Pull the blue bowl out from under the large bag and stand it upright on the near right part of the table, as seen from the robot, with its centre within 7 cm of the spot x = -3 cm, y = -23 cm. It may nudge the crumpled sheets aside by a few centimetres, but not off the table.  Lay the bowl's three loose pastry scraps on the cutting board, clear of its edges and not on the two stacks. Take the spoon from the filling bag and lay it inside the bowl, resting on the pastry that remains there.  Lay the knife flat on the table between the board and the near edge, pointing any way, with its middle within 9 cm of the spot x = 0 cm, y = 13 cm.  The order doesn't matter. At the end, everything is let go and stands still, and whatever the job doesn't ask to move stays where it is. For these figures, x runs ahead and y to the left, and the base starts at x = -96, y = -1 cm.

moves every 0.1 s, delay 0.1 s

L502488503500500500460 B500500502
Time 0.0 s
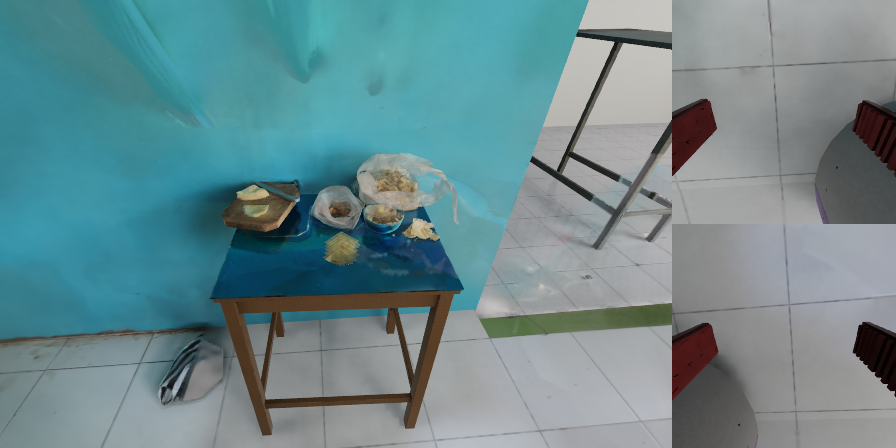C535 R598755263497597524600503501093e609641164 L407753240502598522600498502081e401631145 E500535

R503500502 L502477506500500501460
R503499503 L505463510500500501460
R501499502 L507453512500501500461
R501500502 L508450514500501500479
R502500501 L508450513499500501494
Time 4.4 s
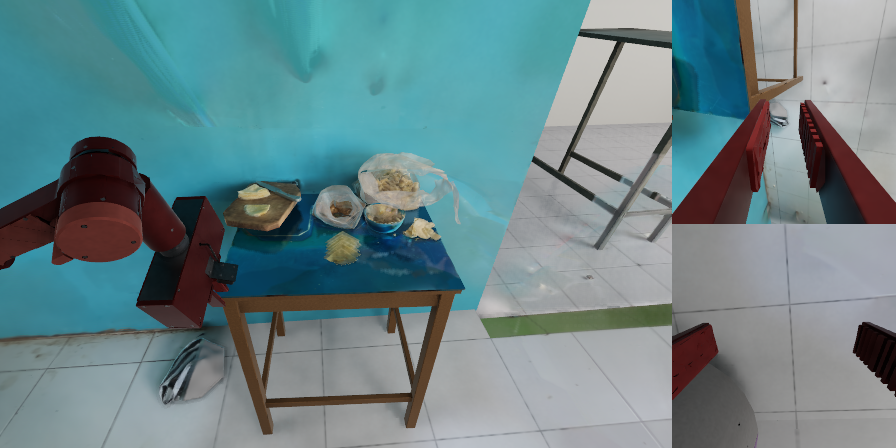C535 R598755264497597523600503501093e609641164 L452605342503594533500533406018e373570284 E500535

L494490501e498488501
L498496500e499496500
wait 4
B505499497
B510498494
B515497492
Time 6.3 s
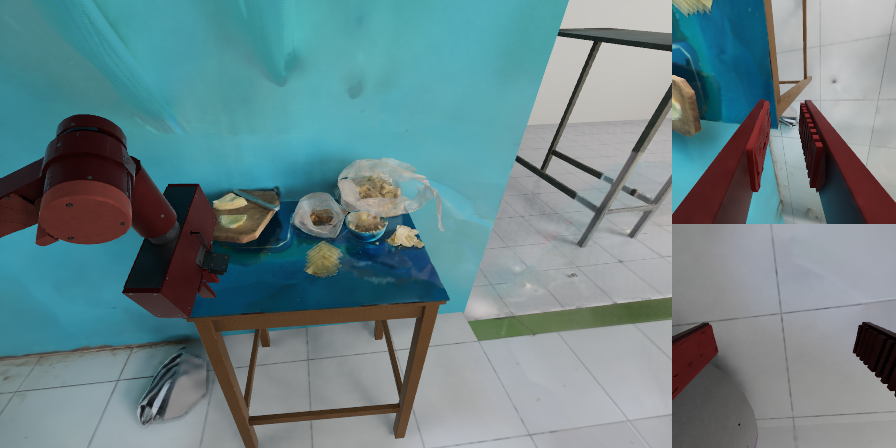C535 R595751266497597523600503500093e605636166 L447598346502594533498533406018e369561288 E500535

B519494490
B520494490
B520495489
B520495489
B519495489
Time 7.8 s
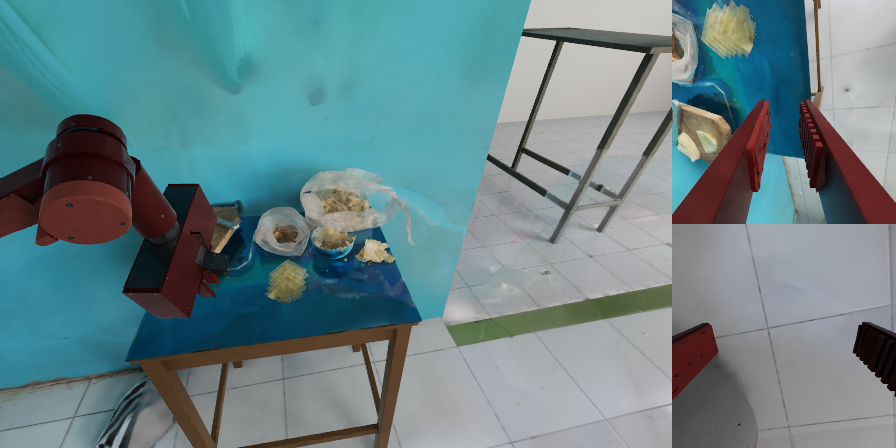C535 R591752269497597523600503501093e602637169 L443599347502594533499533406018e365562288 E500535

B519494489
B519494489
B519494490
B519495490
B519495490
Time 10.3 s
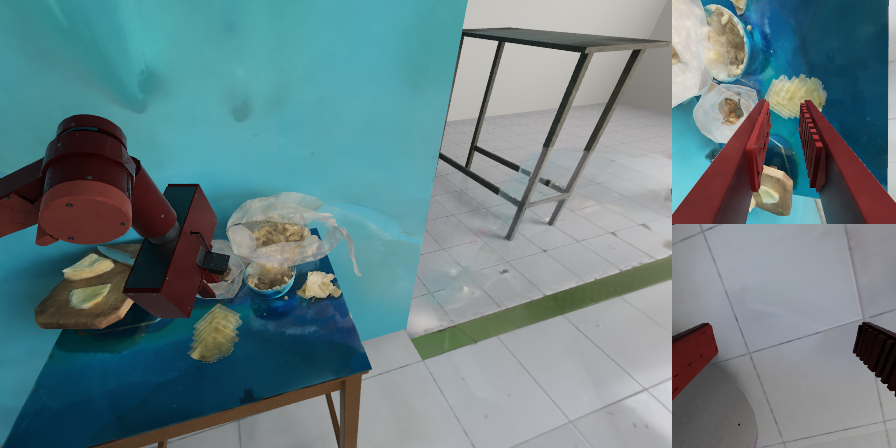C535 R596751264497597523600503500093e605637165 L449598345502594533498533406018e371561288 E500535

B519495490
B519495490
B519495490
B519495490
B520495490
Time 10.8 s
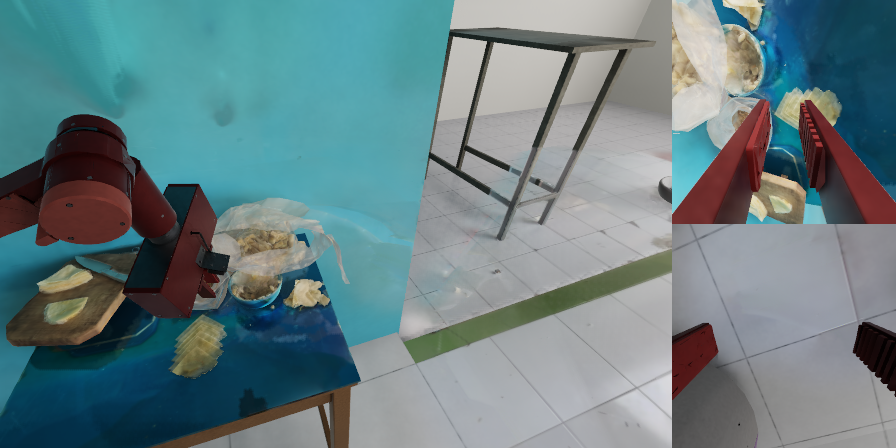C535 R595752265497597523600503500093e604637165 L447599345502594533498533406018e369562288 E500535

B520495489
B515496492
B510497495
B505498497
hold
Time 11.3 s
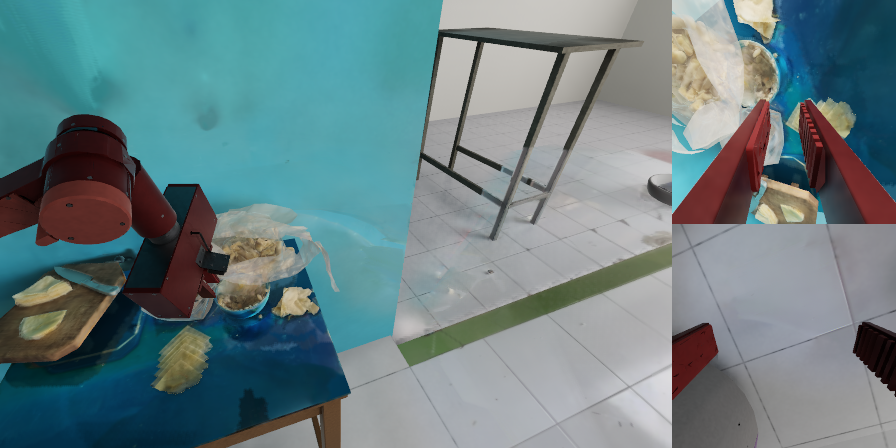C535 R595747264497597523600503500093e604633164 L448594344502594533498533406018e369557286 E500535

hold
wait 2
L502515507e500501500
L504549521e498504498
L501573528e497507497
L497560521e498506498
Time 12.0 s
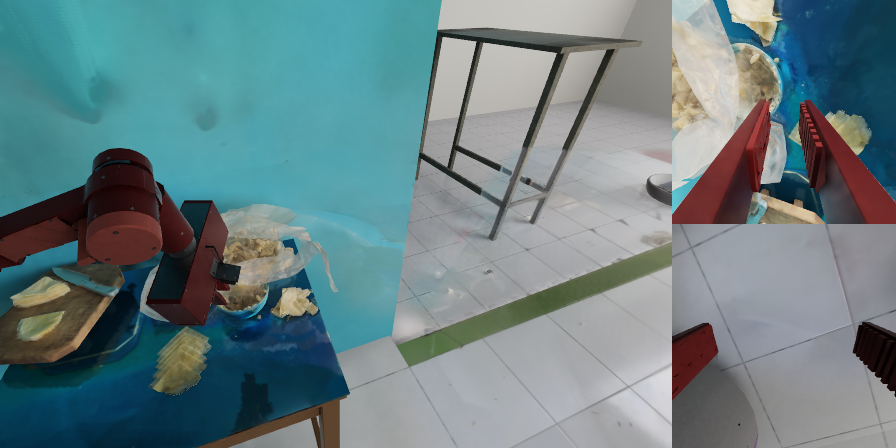C535 R595747264497597523600503500093e604633164 L449612351502594533498533406018e368558286 E500535

L497526508e500503499
L499505502
hold
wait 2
L499505503
L499510507
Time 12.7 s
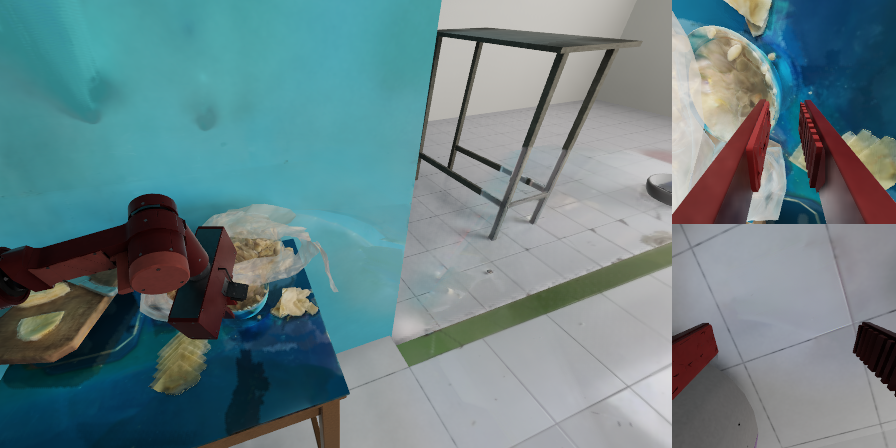C535 R595747264497597523600503500093e604633164 L448619354502594533498533406018e368560285 E500535

L499511507
L499512506
L500513505
L501511504
L500509503
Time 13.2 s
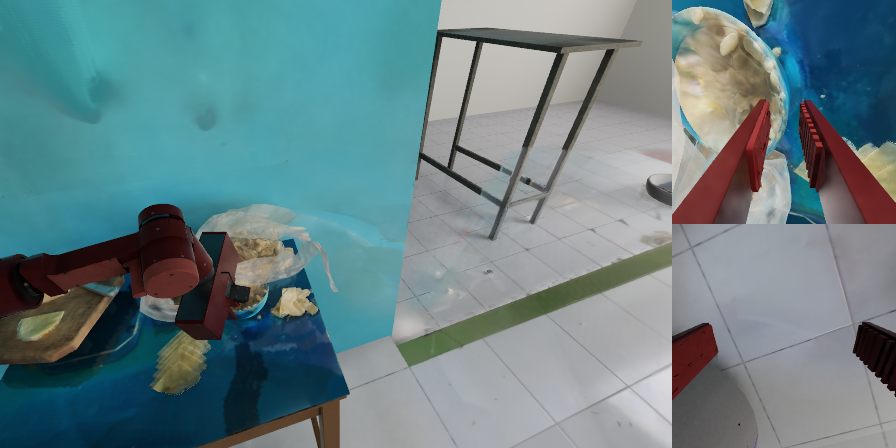C535 R595747264497597523600503500093e604633164 L447626357502594533498533406018e369562285 E500535

L500509503
L500508503
L500506502
L500502494494500501500
L500500487487501501500
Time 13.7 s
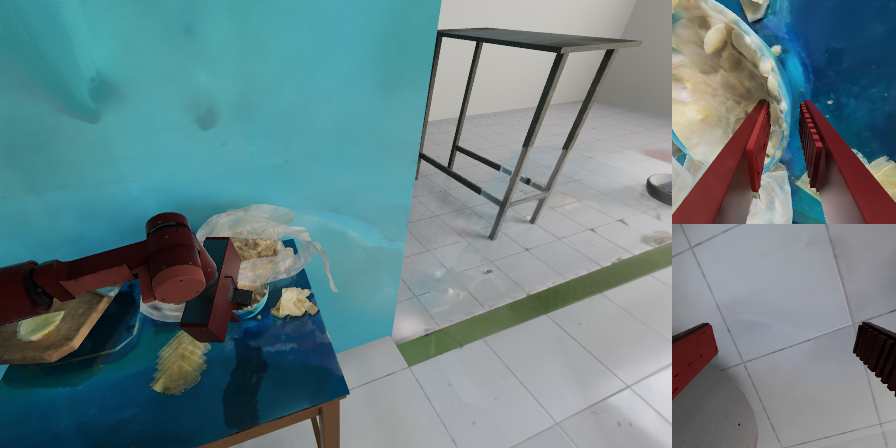C535 R595747264497597523600503500093e604633164 L447629358501595530498530405018e370563286 E500535

L501499488488500500500
L501498494495499500495
L501498498499500500495
L501499499500501500494
L500500499500500500494
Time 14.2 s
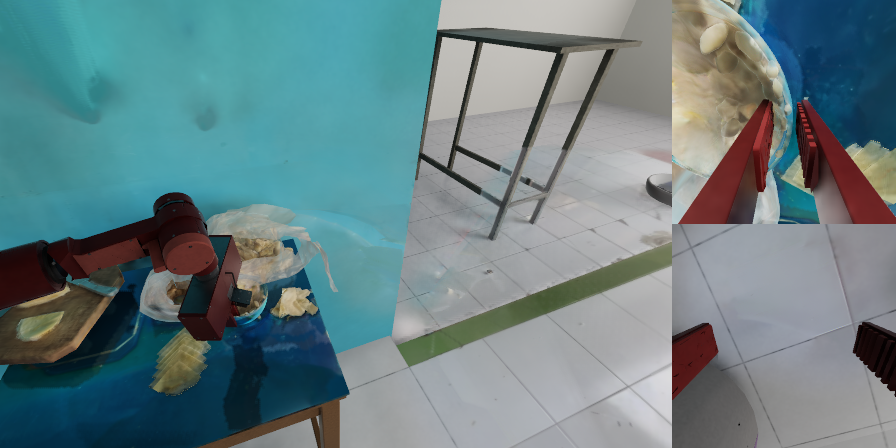C535 R595747264497597523600503500093e604633164 L447628355501598520498520402011e373561287 E500535

L500500497500500500495
L500500493500500500495
L499500489500501500495
L499500487500503500507
L500501489500503500500
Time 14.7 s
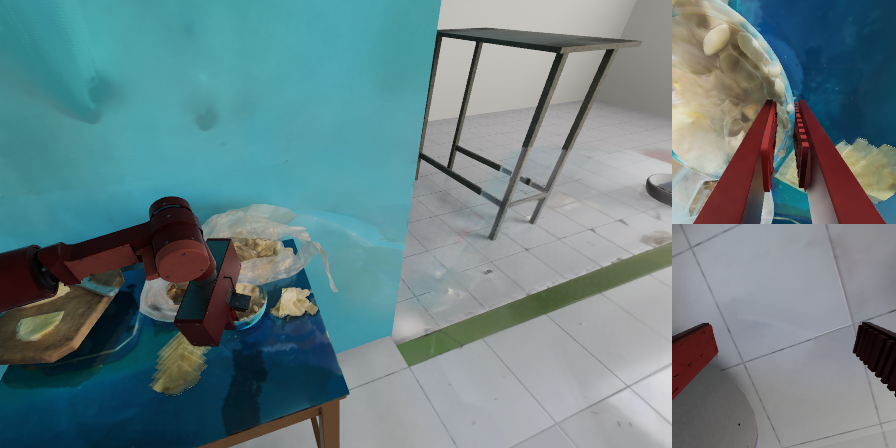C535 R595747264497597523600503500093e604633164 L447628350502598520495520402010e370562286 E500535

L499501490500506500500
L499500489500509500500
L498501489500510500500
L498501489500510500507
L500500489499510500500
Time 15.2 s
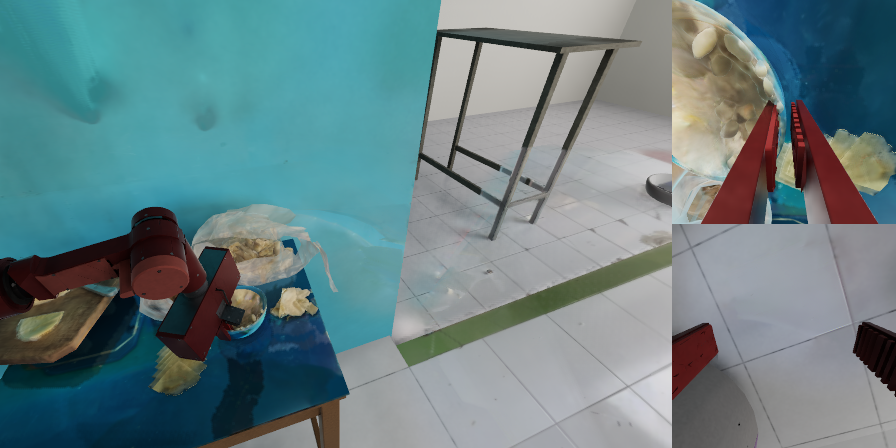C535 R595747264497597523600503500093e604633164 L446628345505598520480520404006e366563284 E500535

L501500490499510500507
L501500490500510500500
L502501489500510500507
L503501490500510500500
L504500491500510500500
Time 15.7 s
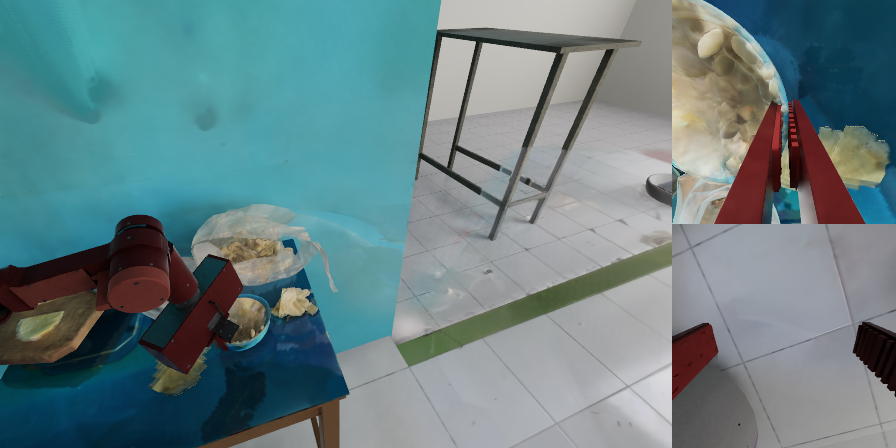C535 R595747264497597523600503500093e604633164 L447628339508598518461520410003e363563282 E500535

L505500491500510500500
L505501491500510500500
L507501491500511500500
L509500490500512499500
L509500491500511499500
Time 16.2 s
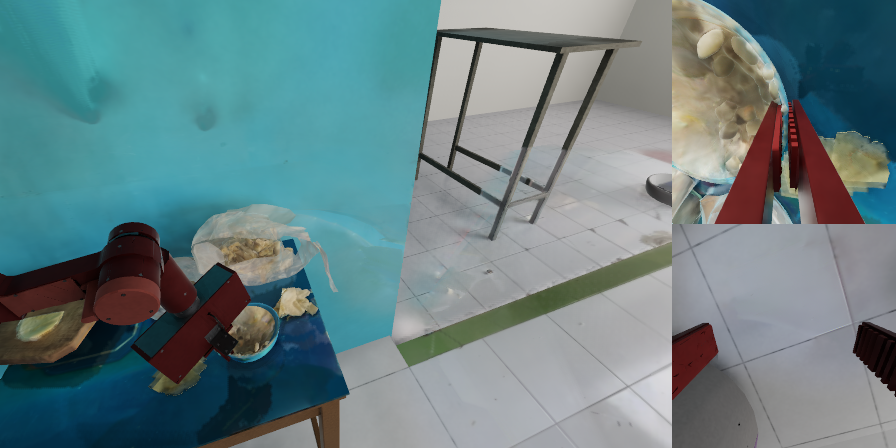C535 R595747264497597523600503500093e604633164 L451628334512598516443520420003e362564282 E500535

L509500492500510500500
L511500493500511500500
L511500493499511500500
L511500493499509500500
L512500494500509500500
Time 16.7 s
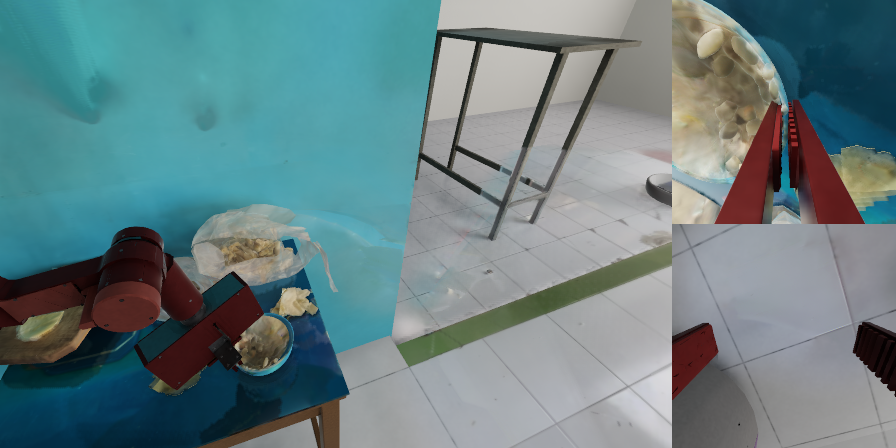C535 R595747264497597523600503500093e604633164 L456628330515598513428520433003e363564282 E500535

L507500497500505500523
L502501499500501500523
L500501500500500500506
hold
hold
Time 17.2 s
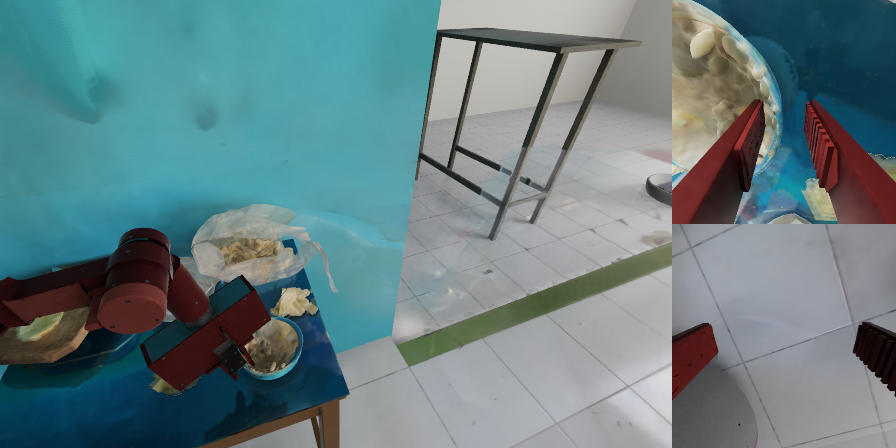C535 R595747264497597523600503500093e604633164 L458628329516598512425520437026e365563283 E500535

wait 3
L499492499
L498484498
L500482501498492502500
L503483503495485505500
L509485507495484505500
L514486510495484505500
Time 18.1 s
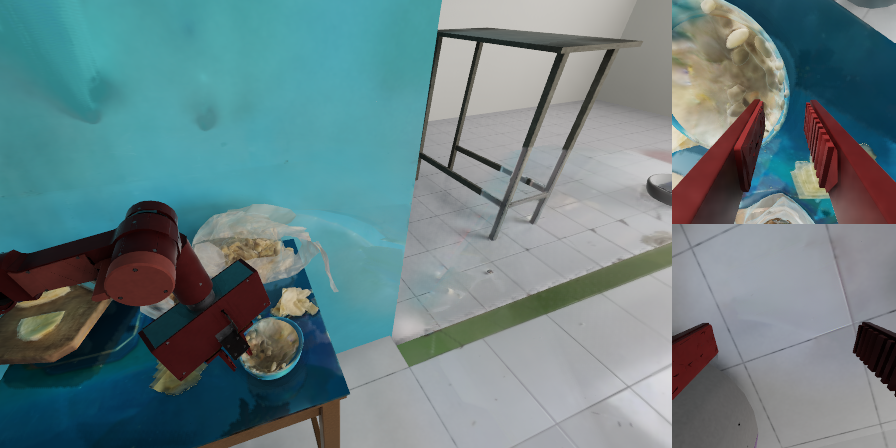C535 R595747264497597523600503500093e604633164 L459620330509599509437512423026e370558287 E500535

L515487510496489503500
L515487511498495502500
L508493506
L503498501
hold
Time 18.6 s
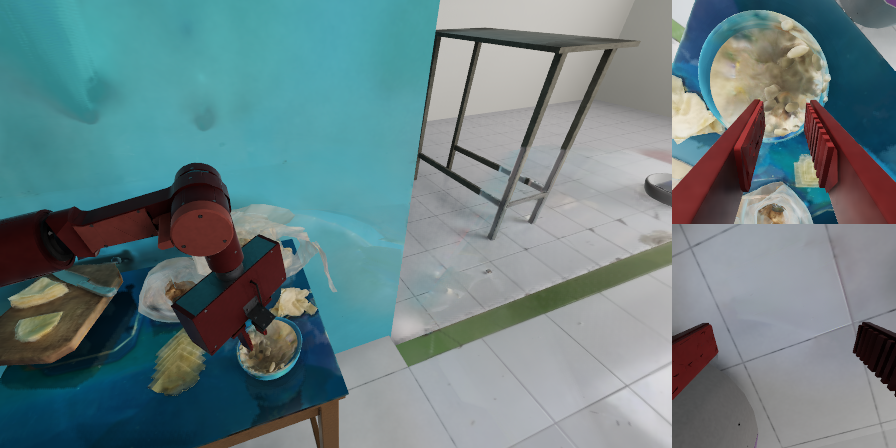C535 R595747264497597523600503500093e604633164 L464615334504600505446507416026e381553291 E500535

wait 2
L501506501
L503512503
L504513504500501500500
L504513504500502500500
L503509502
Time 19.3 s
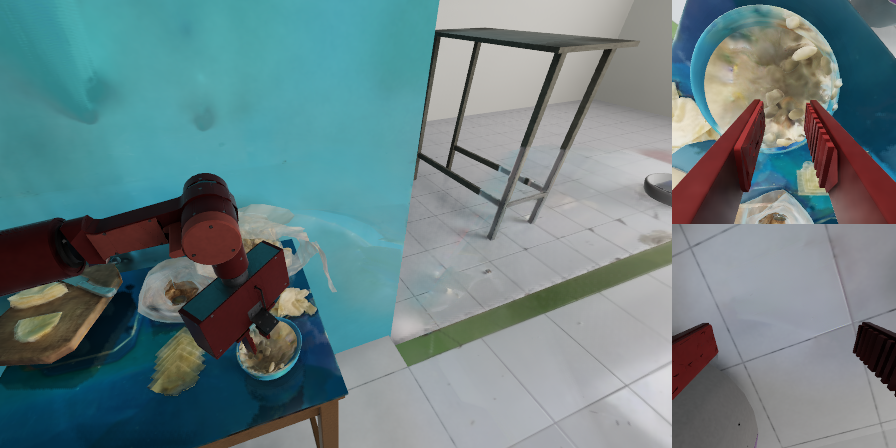C535 R595747264497597523600503500093e604633164 L465620336504600505445506417026e382555291 E500535

L503509502
L504512503500501500500
L505513504500502500500
L504513504
L503509502
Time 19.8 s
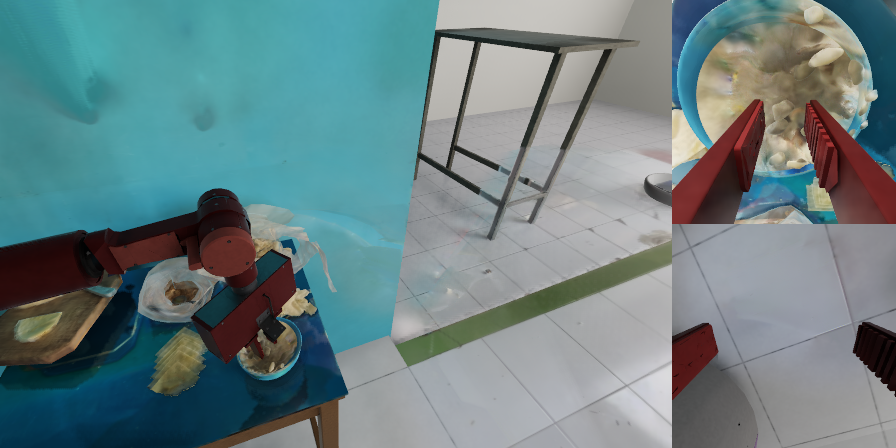C535 R595747264497597523600503500093e604633164 L467626337504600505443506418026e384557291 E500535

L501509500
L501510500
L500509500
L500506500
L500503500500501500495
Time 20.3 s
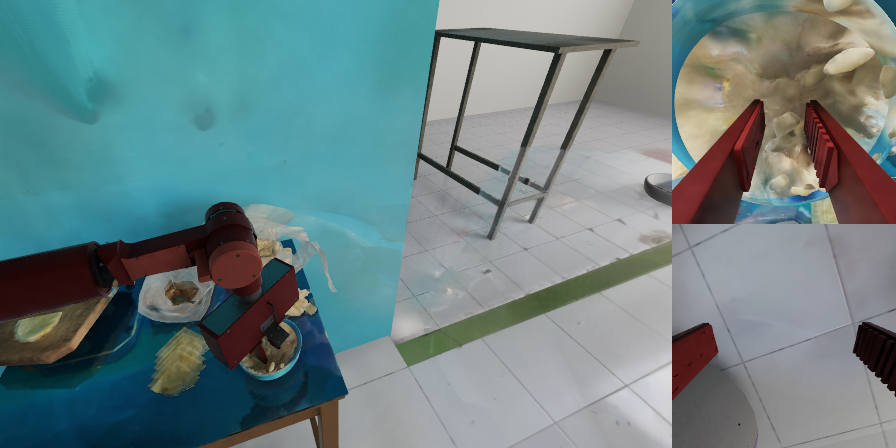C535 R595747264497597523600503500093e604633164 L468630338504600505443507418024e385560291 E500535

L500500500500501499495
L500500500500500500495
L500501500500500500495
L500501500500500500495
L500500500500500500495
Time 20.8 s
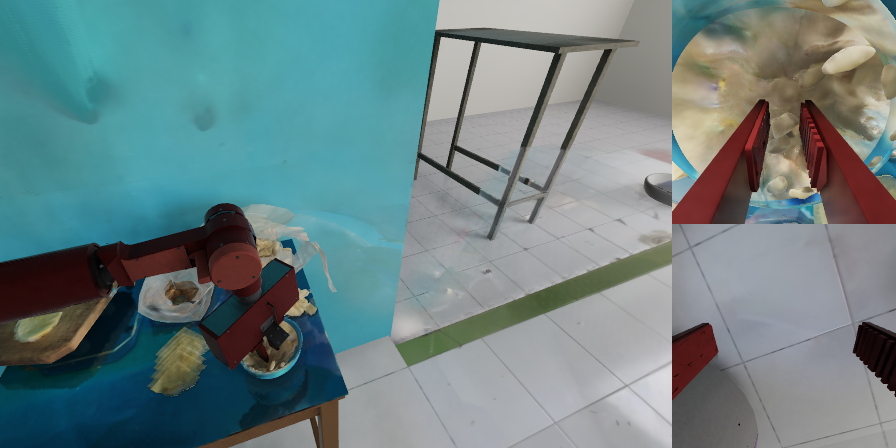C535 R595747264497597523600503500093e604633164 L468630338504600505443507418018e385560291 E500535

L500500500500500500495
L500500500500500500495
L500500500500500500495
L500500500500500500508
hold
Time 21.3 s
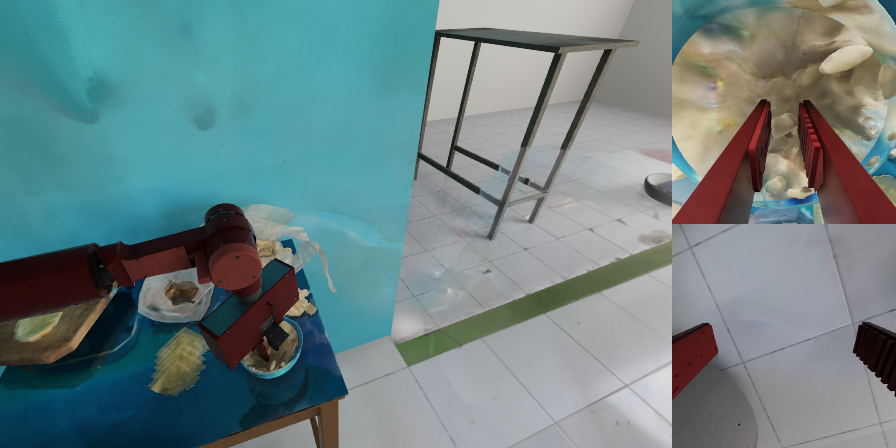C535 R595747264497597523600503500093e604633164 L468630338504600505443507418017e385559291 E500535

L500495500
L500488500
L500483500
L500480500
L490466498499492500500
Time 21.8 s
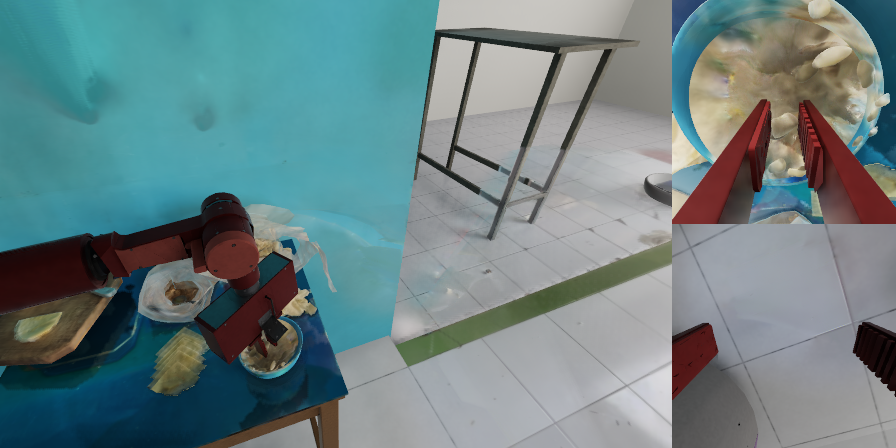C535 R595747264497597523600503500093e604633164 L467625338504600505443507418017e384557291 E500535

L480453496499483500500
L487471499500490500500
L497493501
hold
hold
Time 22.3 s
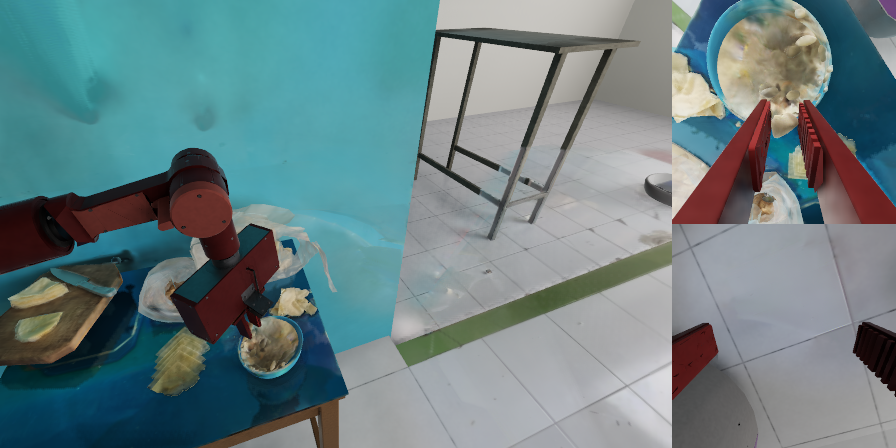C535 R595747264497597523600503500093e604633164 L462612337504600505455506411017e377552289 E500535

L483500508500495500500e491502497
L437500526499481500500e465506488
L382502539497467499500e438510474
L342504533497459500500e423512460
L330505515496457501500e424512451
L352505495496463501500e439509452
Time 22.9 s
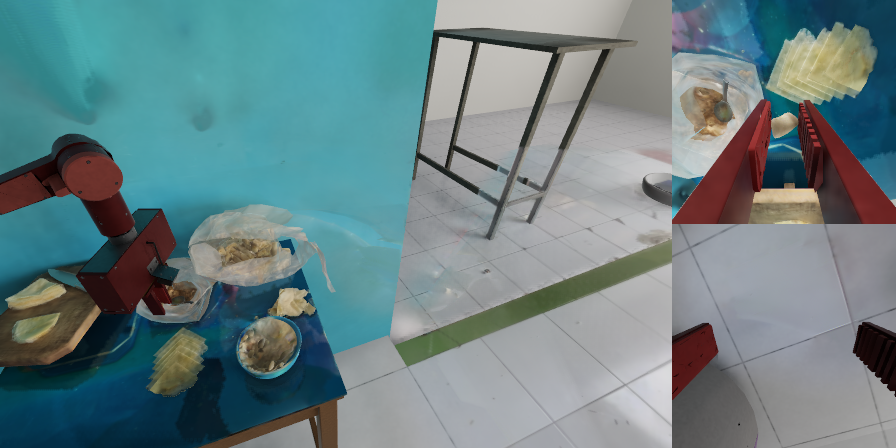C535 R595747264497597523600503500093e604633164 L400613351502600501512501401017e355555278 E500535

L404503489498476501500e462505466
L462501494499491500500e485502485
L494501499
hold
hold
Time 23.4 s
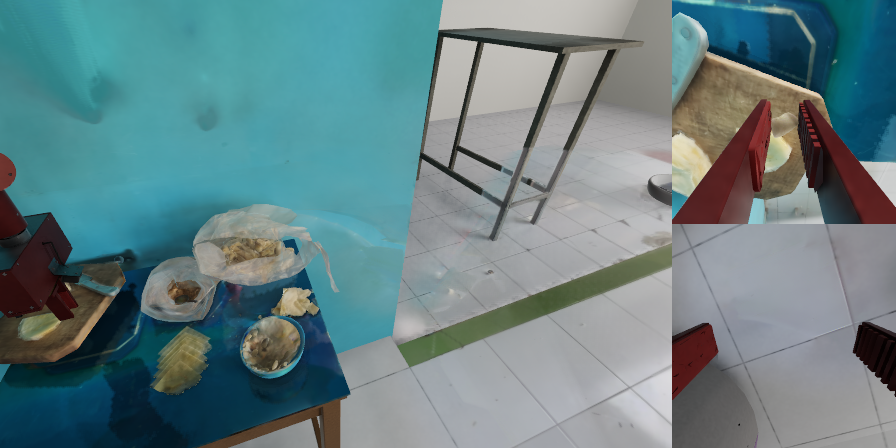C535 R595747264497597523600503500093e604633164 L375614349500600499533499406017e341557268 E500535

hold
hold
L499506499
L497511499
L497511499
L498511499
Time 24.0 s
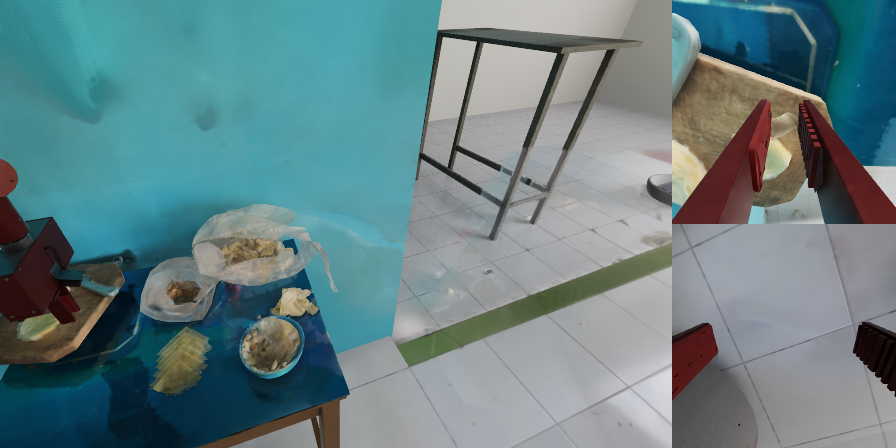C535 R595747264497597523600503500093e604633164 L375617348501600500534499406017e341559267 E500535

L498513499
L499509500
L500505500
L500505500
L500504500500500500514
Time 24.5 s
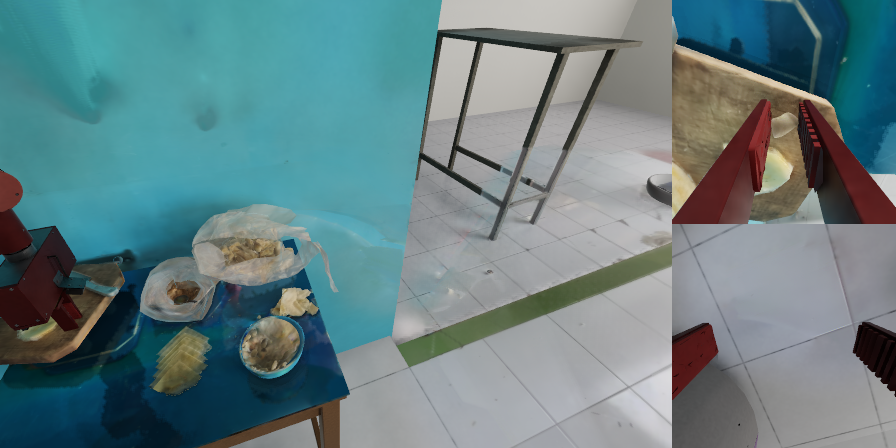C535 R595747264497597523600503500093e604633164 L374622348501600499534499406017e340560266 E500535

L500501500500500500509
hold
hold
hold
hold
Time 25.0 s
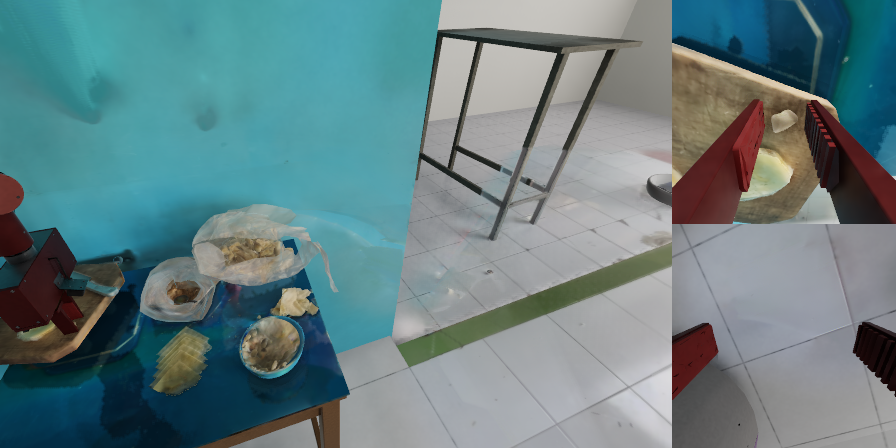C535 R595747264497597523600503500093e604633164 L374622348501600500534499406026e340560266 E500535

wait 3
L501493500
L501485500
L510468498499492498495
L520454495499484495495
L514471498500491496495
L504493500500499499495
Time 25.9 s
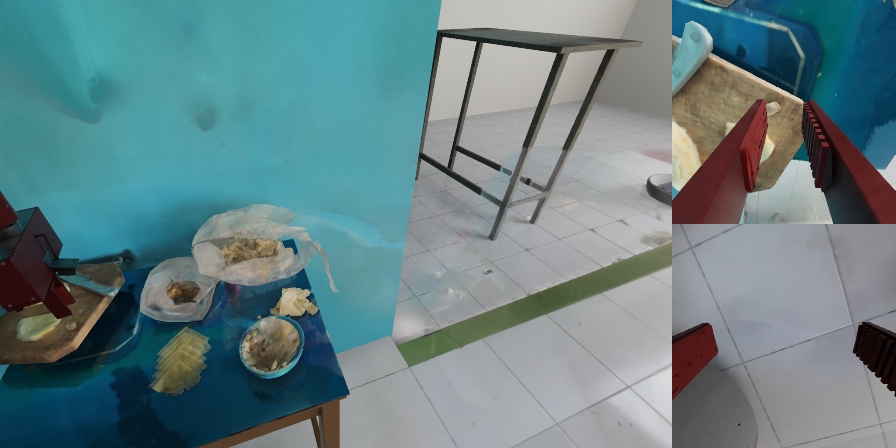C535 R595747264497597523600503500093e604633164 L379607347506600499546497411020e341556267 E500535

L501500500500500500495
L501500501500500500495
hold
hold
hold
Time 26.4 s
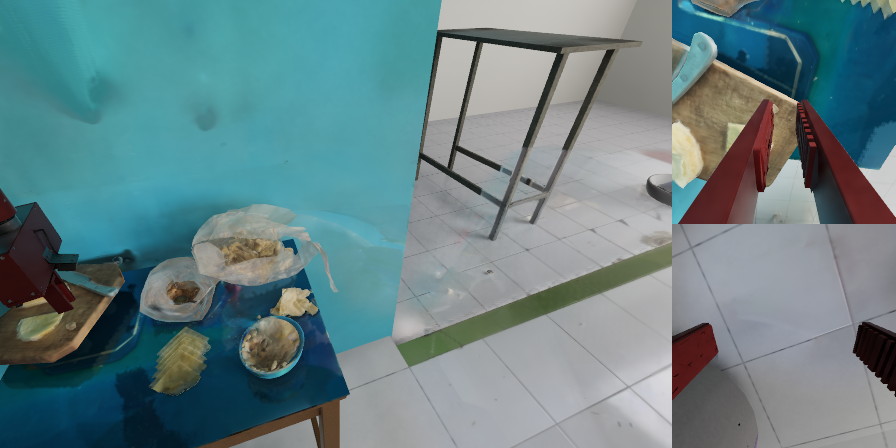C535 R595747264497597523600503500093e604633164 L379607347505600499546497411014e341556268 E500535

hold
L502501501e501500501
L508502502500498500500e502500502
L516503504501495499500e504501504
L524505506502493499500e506502505
L531506507502491498500e508501507
L537507506502490497500e510502509
L542508506502489497500e511502510
